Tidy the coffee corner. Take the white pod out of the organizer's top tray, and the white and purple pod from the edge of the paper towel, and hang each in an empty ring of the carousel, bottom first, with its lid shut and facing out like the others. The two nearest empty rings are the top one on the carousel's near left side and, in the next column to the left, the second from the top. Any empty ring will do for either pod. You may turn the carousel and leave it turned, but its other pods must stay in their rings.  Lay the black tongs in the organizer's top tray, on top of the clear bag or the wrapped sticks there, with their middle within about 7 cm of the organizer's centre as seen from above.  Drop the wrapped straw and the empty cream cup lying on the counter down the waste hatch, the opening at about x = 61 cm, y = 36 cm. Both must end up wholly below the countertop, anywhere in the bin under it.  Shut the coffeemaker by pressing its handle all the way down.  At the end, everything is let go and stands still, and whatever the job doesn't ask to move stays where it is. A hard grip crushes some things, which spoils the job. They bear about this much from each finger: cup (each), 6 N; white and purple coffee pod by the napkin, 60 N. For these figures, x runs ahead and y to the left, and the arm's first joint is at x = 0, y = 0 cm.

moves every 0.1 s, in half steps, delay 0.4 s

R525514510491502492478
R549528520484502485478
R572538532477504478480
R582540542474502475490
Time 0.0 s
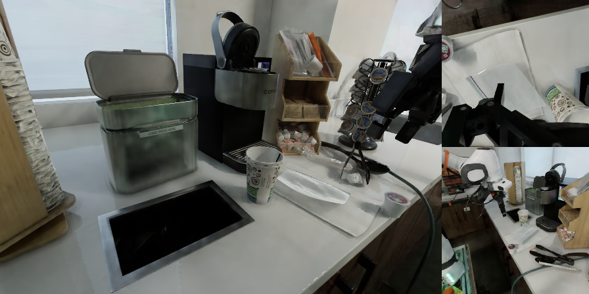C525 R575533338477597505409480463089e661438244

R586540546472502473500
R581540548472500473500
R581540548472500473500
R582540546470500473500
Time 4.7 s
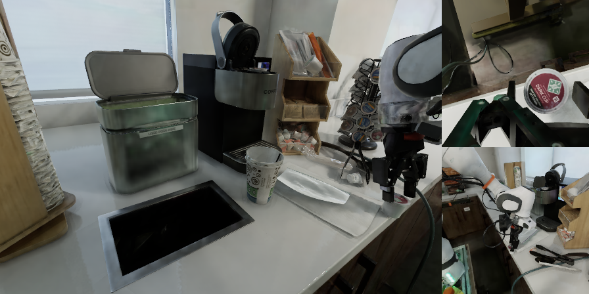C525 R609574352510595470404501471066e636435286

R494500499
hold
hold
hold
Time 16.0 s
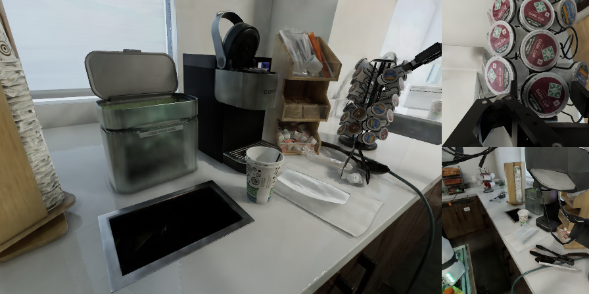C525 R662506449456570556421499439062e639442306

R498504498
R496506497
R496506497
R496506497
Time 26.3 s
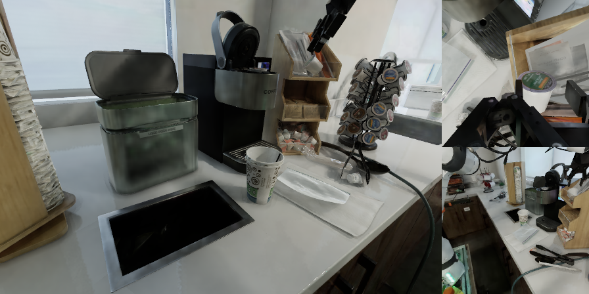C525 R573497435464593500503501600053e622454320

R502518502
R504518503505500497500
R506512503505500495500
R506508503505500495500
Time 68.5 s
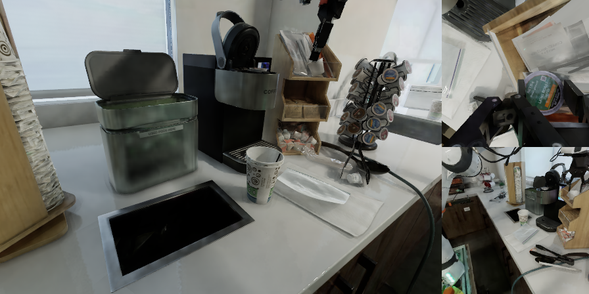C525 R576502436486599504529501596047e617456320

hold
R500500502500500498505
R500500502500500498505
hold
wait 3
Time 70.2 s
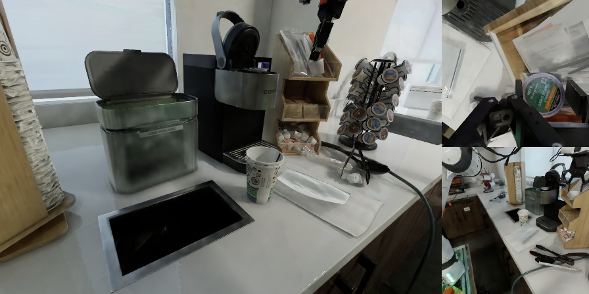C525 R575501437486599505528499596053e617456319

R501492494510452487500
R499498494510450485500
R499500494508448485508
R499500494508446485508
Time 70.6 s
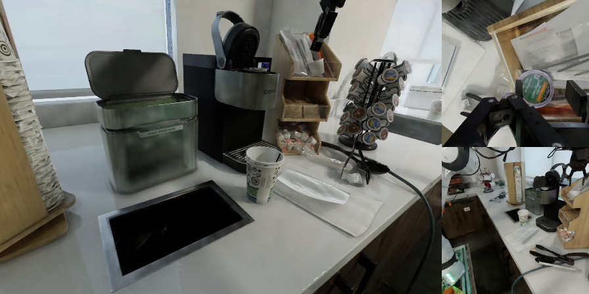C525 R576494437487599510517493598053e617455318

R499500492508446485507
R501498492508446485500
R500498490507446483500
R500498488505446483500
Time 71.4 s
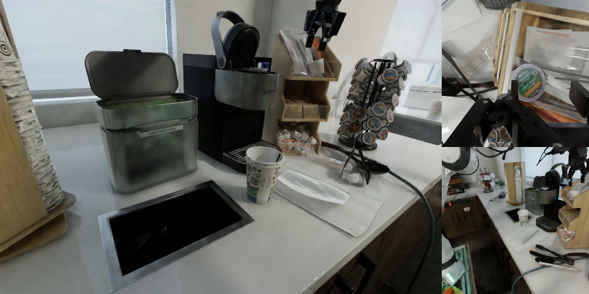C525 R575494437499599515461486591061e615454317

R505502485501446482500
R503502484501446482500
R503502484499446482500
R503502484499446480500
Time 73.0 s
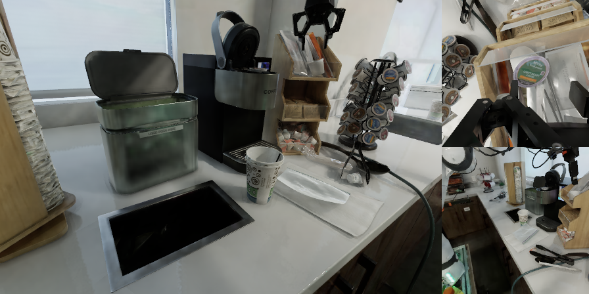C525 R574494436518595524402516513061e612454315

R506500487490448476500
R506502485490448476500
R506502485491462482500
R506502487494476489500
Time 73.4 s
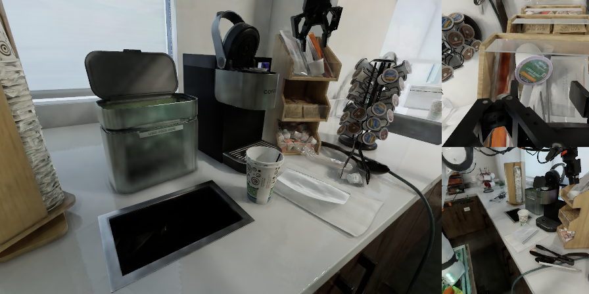C525 R574494435524594526405527488061e611454314

R506500487497488495500
R508500489496494497500
R508500489
R508500489
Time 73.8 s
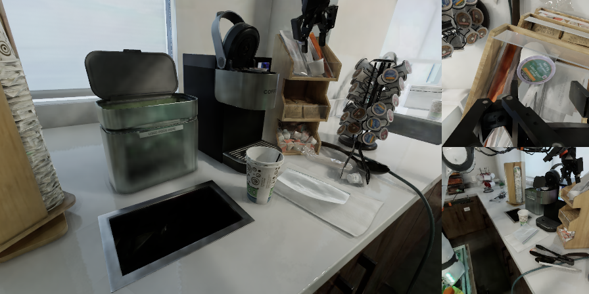C525 R574494435527592527412535469061e611454314

R508500489
R506500491
R503500492
hold
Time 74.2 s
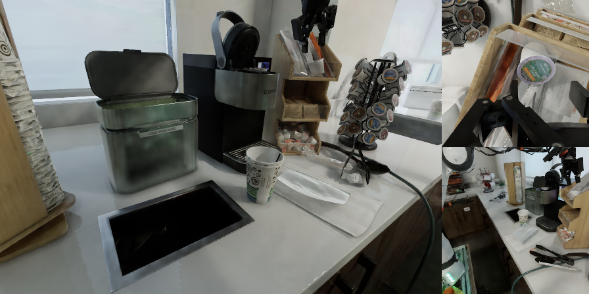C525 R574494435528592527413536467061e611454313

hold
hold
R501502504
R499500504
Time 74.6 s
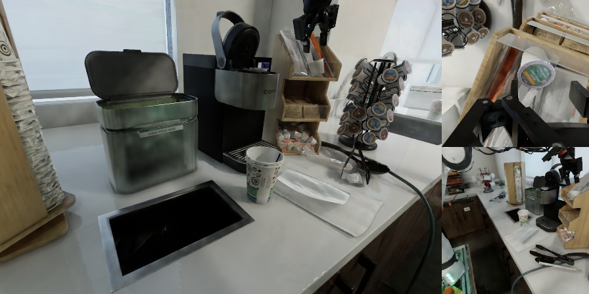C525 R575494433528592527413536466061e612453312

R499500504
R497500504
R497500504
R497500504
R499500504
R499500504
R499500504
R497500504
R497500504
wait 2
R507514509
R512524514500502502500
R518532517497504504500
R514528512
R509528508
R502526502
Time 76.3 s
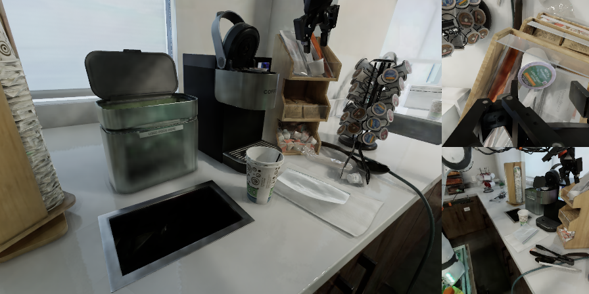C525 R575495434527592527413536466061e612453313

R498526498497500506500
R498526498495502505500
R499520496495502505500
R497520495497502506500
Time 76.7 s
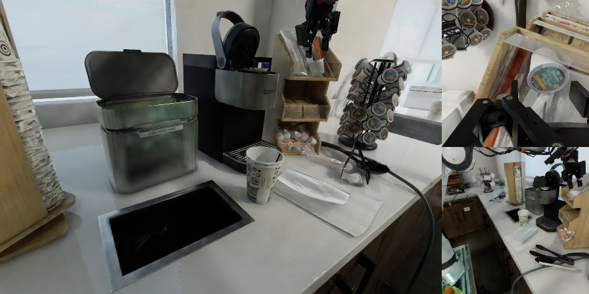C525 R578498437528592526413536467061e612453314

R495522493497502506500
R493522493497500506500
R493520491497502506500
R493514491497502506500
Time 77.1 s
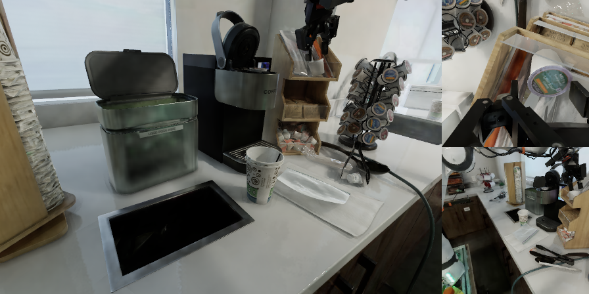C525 R579501437528592526413536467061e612454314

R496510489497502506500
R496508489497502506500
R496508489497502506500
R496508489497502506500
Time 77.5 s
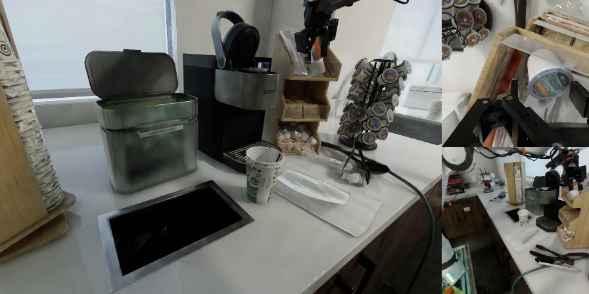C525 R579503438528592526413536466061e612454314

R495506491
R499502492
R501498494
R503496496
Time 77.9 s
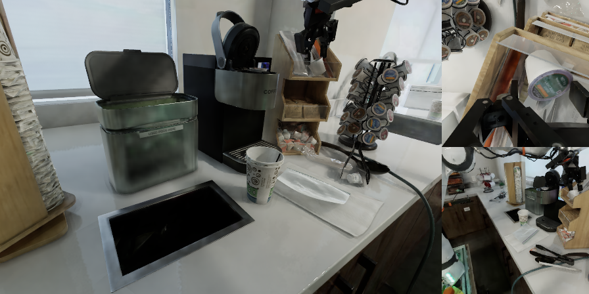C525 R578503437528593525413535466061e612454314

R503496496
hold
hold
hold
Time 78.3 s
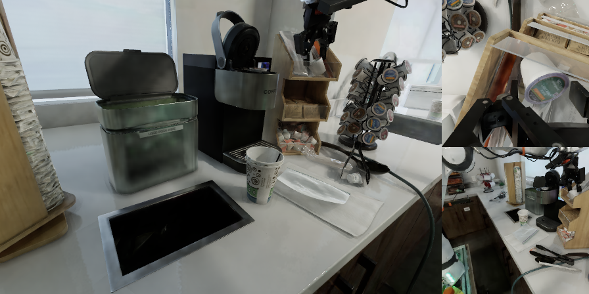C525 R578504437526593524412533467061e613453314

hold
hold
hold
hold
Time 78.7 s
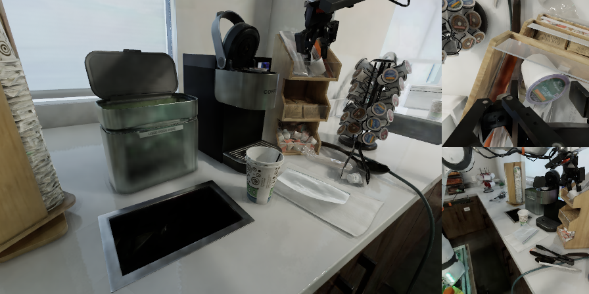C525 R578503436526593524412533467061e613453313

R496500501503500492500
R492502499505502485500
R494502501505502479500
R498502502506504473500
R505502505507506469500
R509498508507506467500
R509496508505506466500
R507494507505506466500
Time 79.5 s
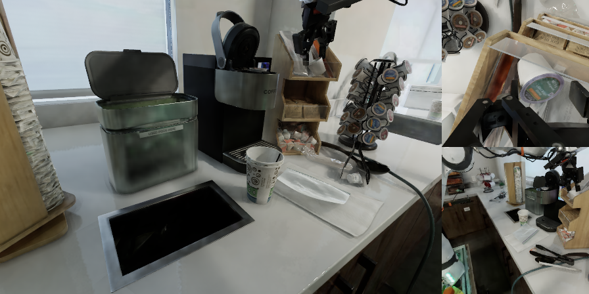C525 R577504436530592526413538467061e611453313

R505494507504506472500
R505496507503506480500
R505494505500504486500
R505494505500504490500
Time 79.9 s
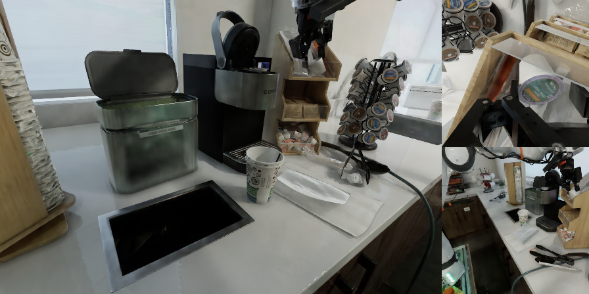C525 R577504436542586529418549470061e608455313

R503494505500504490500
R503494505502504490500
R501494506501502492500
R501496506
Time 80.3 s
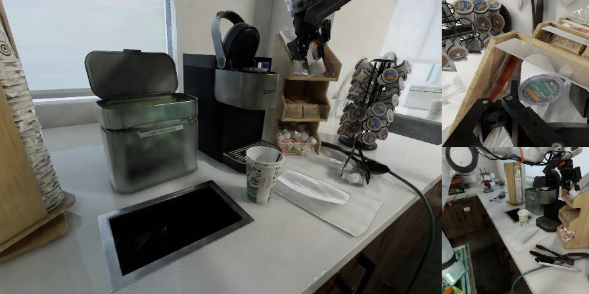C525 R577504436546584529421553471061e606457314

R499498506
R499498506
R499500506
hold
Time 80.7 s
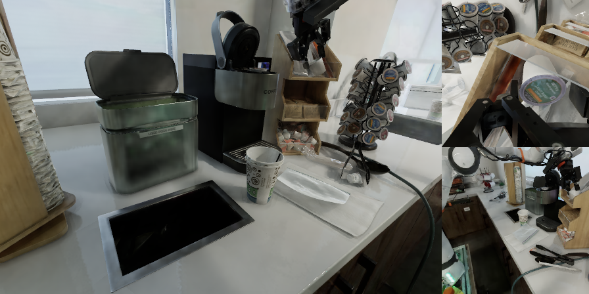C525 R578504436550582528422557472061e605459315

hold
hold
R498500502500498502487
R498500502500500502487
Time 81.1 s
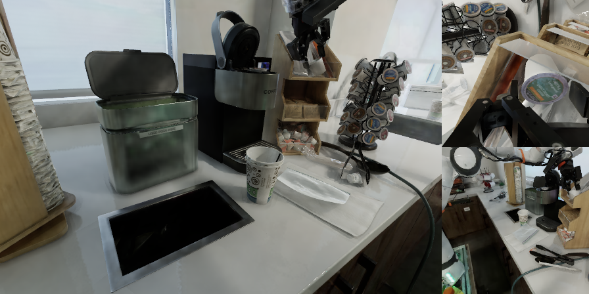C525 R578504436550582528423557473061e604459315

R498500502500498502489
hold
hold
hold
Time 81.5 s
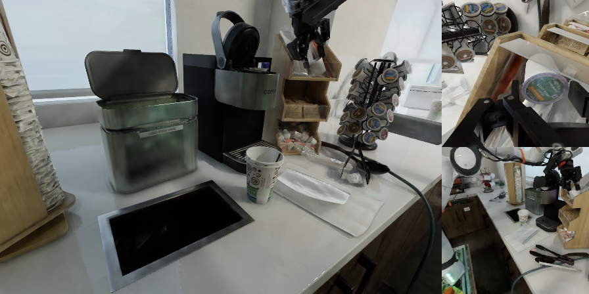C525 R578504436550582528423557473049e604459315

hold
hold
hold
hold
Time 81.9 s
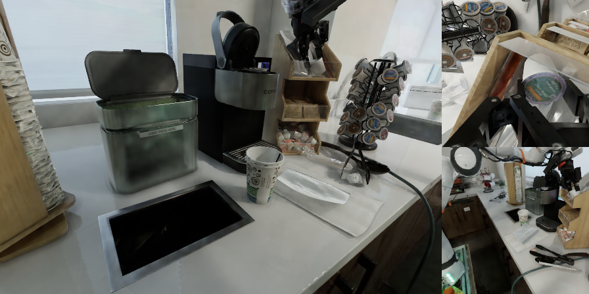C525 R578504437550582529423557473048e604460315

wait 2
R499500496
R499500496
R499500496
hold
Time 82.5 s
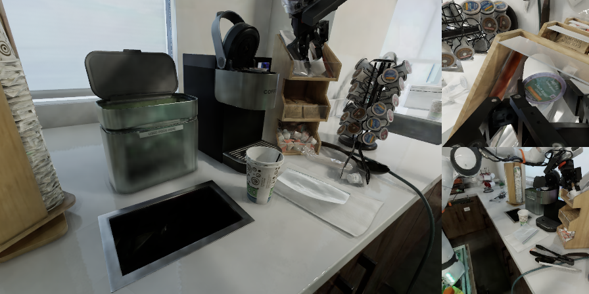C525 R578503437549582529422557472048e604460315

hold
hold
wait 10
R500498500500502500506
R500500500500502500506
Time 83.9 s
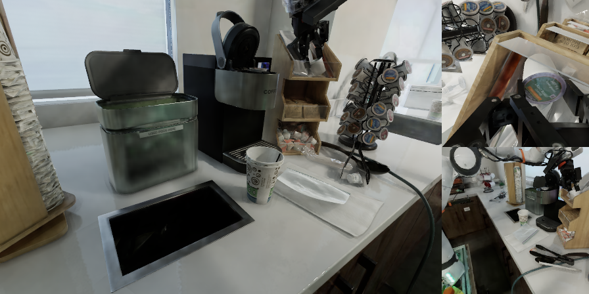C525 R578504437549582529422556472048e604459315

R500500500500502500506
hold
hold
hold
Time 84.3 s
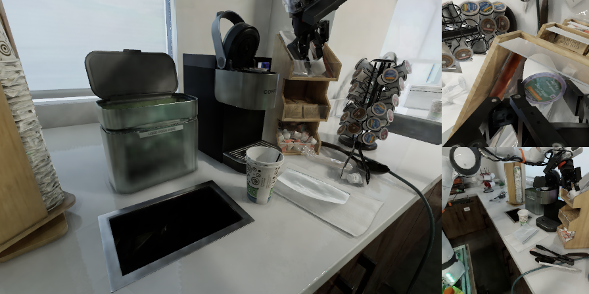C525 R578504437549582529422556472052e605459315

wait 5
R500498502502500498494
R500498502502500498494
R500498502502500498495
hold
hold
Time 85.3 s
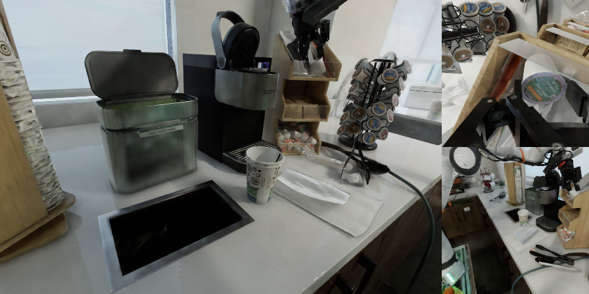C525 R578504436549582528422556472053e605459315

hold
hold
hold
hold
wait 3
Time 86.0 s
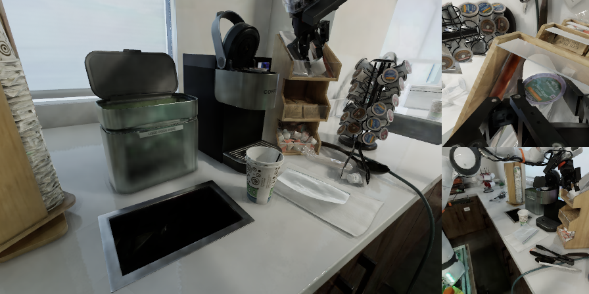C525 R578504436549582528422556472048e605459315

hold
hold
hold
R500482502502500502500
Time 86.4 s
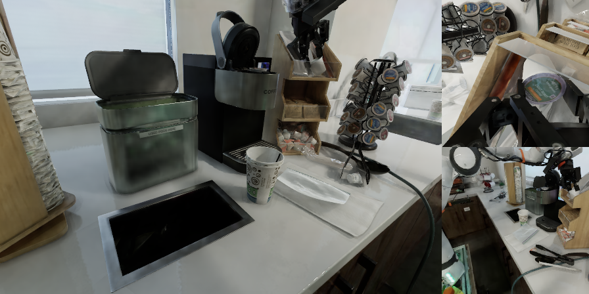C525 R578504436550582529422557473048e604459315

R500464502506500503500
R498448502508500503500
R498436500509500506500
R499432496509500506500
R499430494509500506500
R501450494508500503500
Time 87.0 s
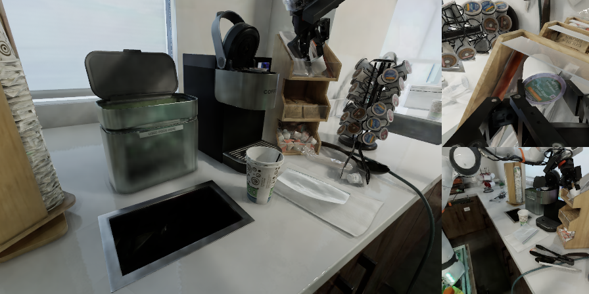C525 R578499437549581531422557474048e605458315

R501470494
R501488494
R501498494
R501500496
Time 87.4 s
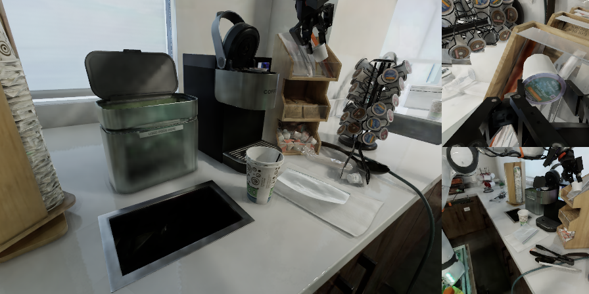C525 R578491438547581535421557477048e606457314

R501502496
R501502496
R501502496
R501502496
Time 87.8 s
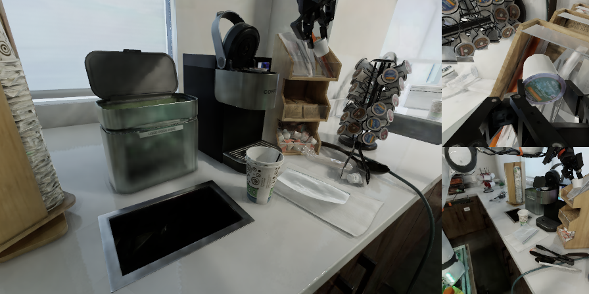C525 R578490437547581536421557477048e606456313

R503502496
R503502496
R503500496
R501500496
R501500496
R501500496
R501498496
R501498496
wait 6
R523498496503488492500
R544494489507478483500
R562494482510468475500
R571494473510462473500
R578498468508458473500
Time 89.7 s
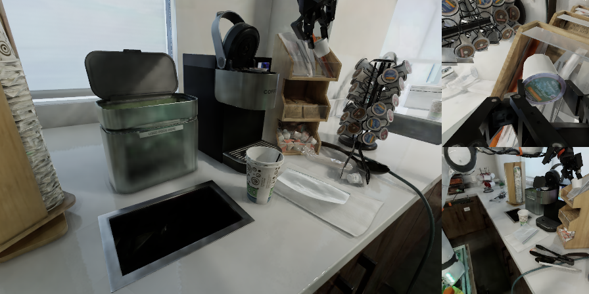C525 R578489437548580536422558477048e607454311

R580504466508456473500
R589514478508456475500
R593524489508456475500
R570522493505468483500
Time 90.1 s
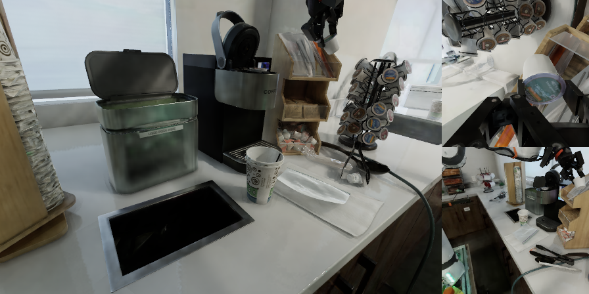C525 R587487436554569548435571472048e614446303

R568526503503470484500
R568524515505470483500
R561518522506472485500
R573518528507472483500
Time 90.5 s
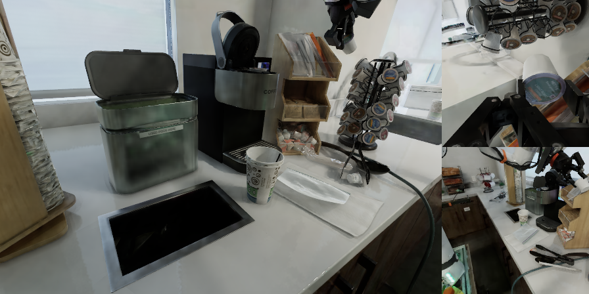C525 R600489435554558561452581466048e625438293

R576516528509472483500
R567512527508476485500
R563512526508482489500
R552508527505486493500
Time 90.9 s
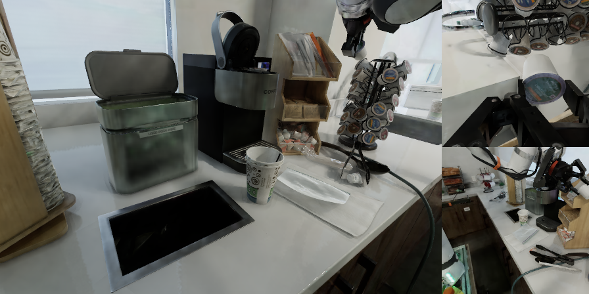C525 R609493436550551570465586462048e632436289

R544502527505490497500
R534498526504492499500
R530494527
R526494526
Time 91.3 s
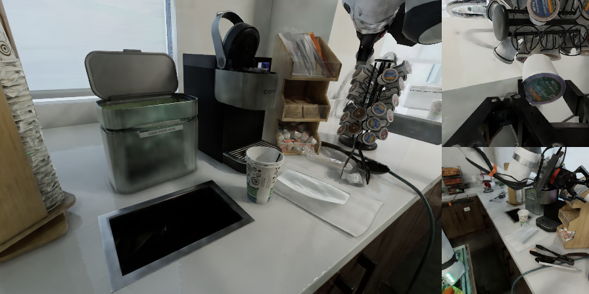C525 R619497439546545576477589462048e636435287

R526494528
R524494530
R523494532
R525496534
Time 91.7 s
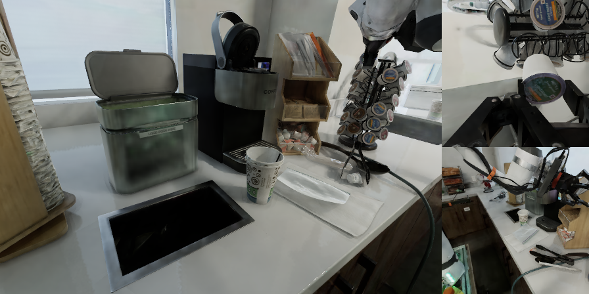C525 R623499440545544578479590461048e637435288

R523496534
R517494531
R513490531
R510488528
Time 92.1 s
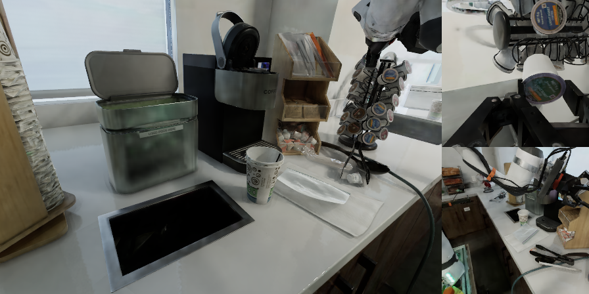C525 R625499441544544578478590461048e638435288

R510488528
R510486528
R508486528
R504488523
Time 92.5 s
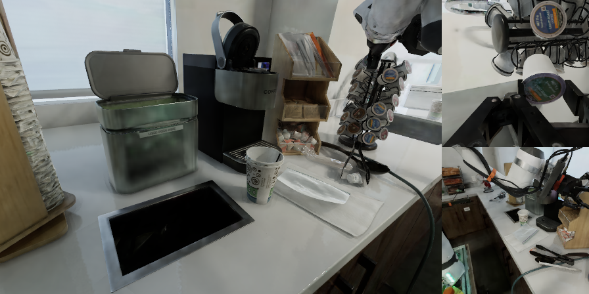C525 R626500442544544578478590461048e638435288

R501492516
R498498510
hold
hold
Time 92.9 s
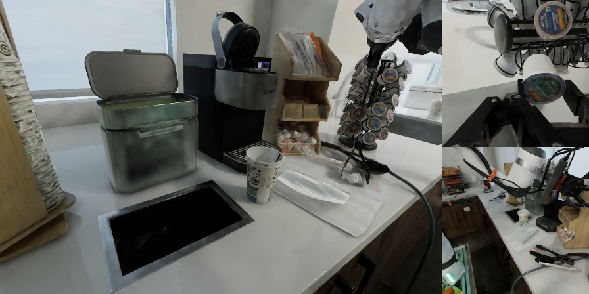C525 R627499444544544579478590462048e637436289

hold
R501498496
R501498496
R501498496
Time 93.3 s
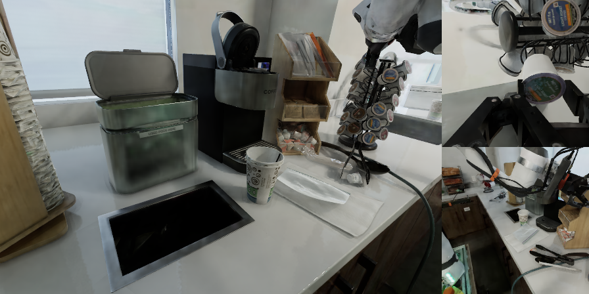C525 R627499446544543579479590463048e636436291

R508502499
R514506504500502500500
R515508506
R513510506
R513512510
R512512512
R512512514
R510508514
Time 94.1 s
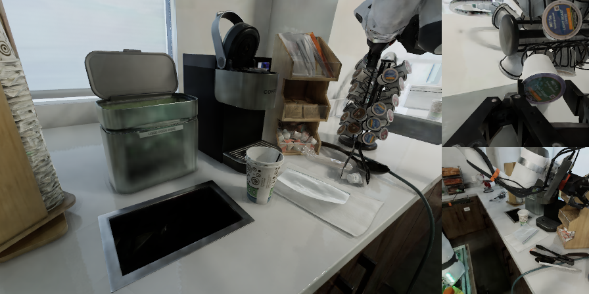C525 R629499446545543578478590463048e636436291

R504504511
R501502508
R499500506
R497502506
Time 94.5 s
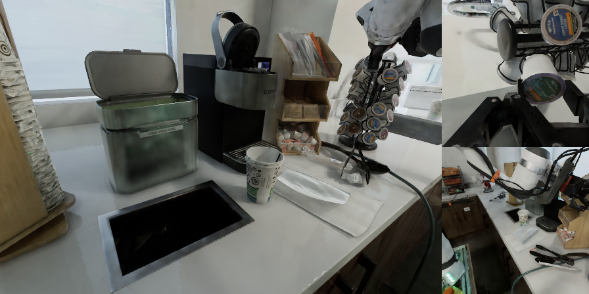C525 R631501447545543578478590463048e636436292

R497502504
R499502504
hold
hold
hold
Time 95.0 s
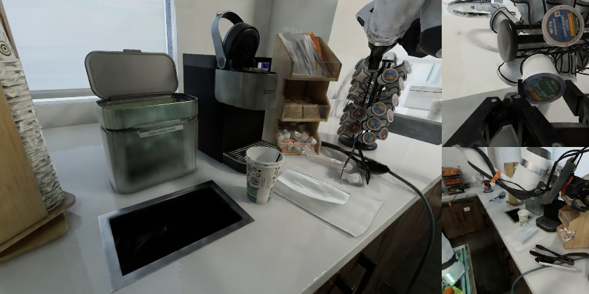C525 R631501448545543578478590463048e636437292

hold
hold
R507504505
R515508510
